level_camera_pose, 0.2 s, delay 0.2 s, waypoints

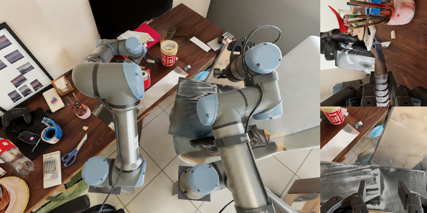R 279 617 457, 5 88 47, 100 -2 -8, 49. L -259 885 529, -54 35 -77, 20 94 29, 18. Camera 1032, 1 89 46, 100 -2 0
R570654364505588547600498492049 L435721382446535423520594529018

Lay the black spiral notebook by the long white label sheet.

R570654364505588547600499493050 L426735381447535423520594529000
